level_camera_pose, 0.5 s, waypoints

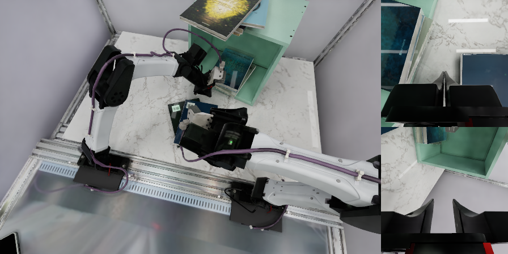R 150 472 260, 29 40 87, 12 -92 38, 37. L 92 662 467, 75 65 -13, -21 3 -98, 0. Camera 717, 0 91 42, 100 0 0
R538618315529540587512408538037 L523666367575565487479503402000

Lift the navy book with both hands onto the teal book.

R516651300517543589509410542049 L524663366577562482477501403000
